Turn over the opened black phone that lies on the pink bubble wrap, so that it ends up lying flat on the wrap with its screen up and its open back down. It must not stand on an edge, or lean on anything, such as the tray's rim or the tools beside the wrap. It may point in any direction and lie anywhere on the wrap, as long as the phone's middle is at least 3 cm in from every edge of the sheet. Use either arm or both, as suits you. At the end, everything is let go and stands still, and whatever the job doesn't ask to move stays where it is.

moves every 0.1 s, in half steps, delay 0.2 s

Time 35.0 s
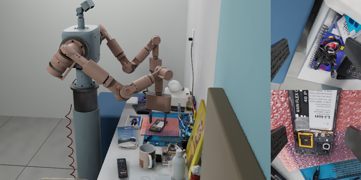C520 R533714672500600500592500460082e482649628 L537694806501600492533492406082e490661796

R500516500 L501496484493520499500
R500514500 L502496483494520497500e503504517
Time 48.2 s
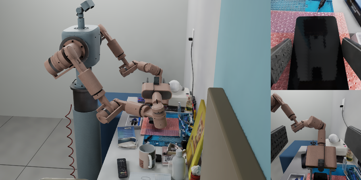C520 R527639661503491600600503498081e474662622 L532711682492570429401499510071e498656798

hold
hold
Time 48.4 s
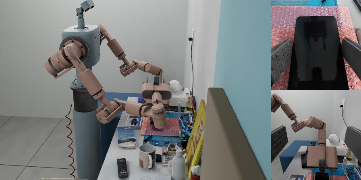C520 R527639661503491600600503498081e474662622 L532711682492571430401499511071e498655797

hold
hold
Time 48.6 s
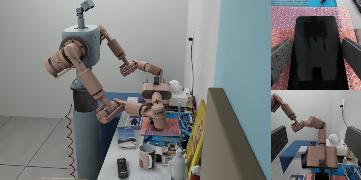C520 R527639661503491600600503498081e474662622 L532711682492571430401499511071e498655797

L500510500
L500520500500498497500
L501522499
L499524501
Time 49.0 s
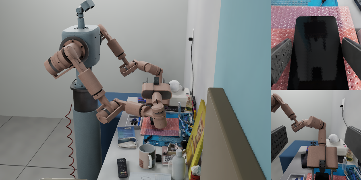C520 R527639661503491600600503498081e474662622 L532712682493571430400500510071e497655797

L500518500
L500516500
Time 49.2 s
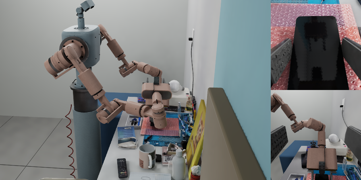C520 R527639661503491600600503498081e474662622 L532714682493571430400500509071e497656797

L499512499
L499508499
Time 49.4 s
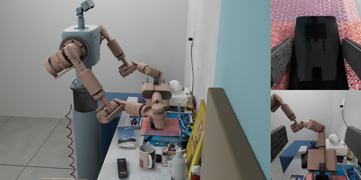C520 R527639661503491600600503498081e474662622 L533716682494571430400500509071e496657797

L500504500500500500514
L500500500500500500511
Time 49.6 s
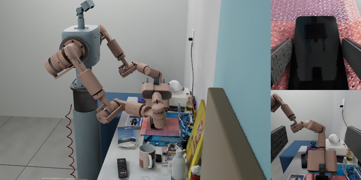C520 R527639661503491600600503498081e474662622 L533717682494571430400501510071e496657797

L500500500500500500505
hold
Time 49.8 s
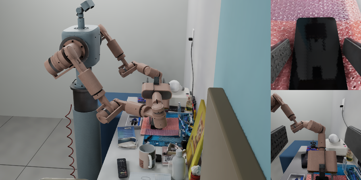C520 R527639661503491600600503498081e474662622 L533717682494571430400501510079e496657797

hold
hold
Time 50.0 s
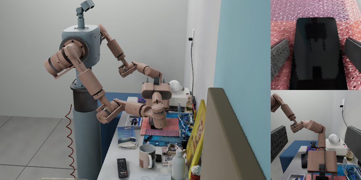C520 R527639661503491600600503498081e474662622 L533717682494571430400501510082e496657797

L499492501
L500482503
L500476506
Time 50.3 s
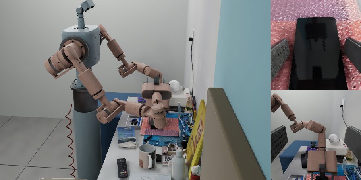C520 R527639661503491600600503498081e474662622 L533717682494571430400501510082e496657797

L502474507
L502482504e497504503
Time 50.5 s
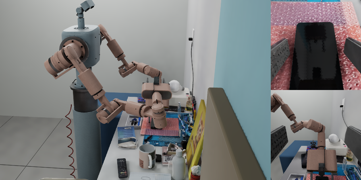C520 R527639661503491600600503498081e474662622 L532714681493570429400500510082e497657797

L502482507e497504503
L500476508
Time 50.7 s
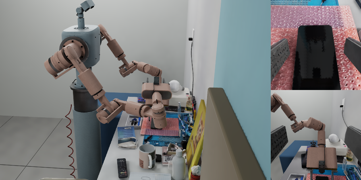C520 R527639661503491600600503498081e474662622 L532712682494570429400501510082e497657798

L502480510
L502482510
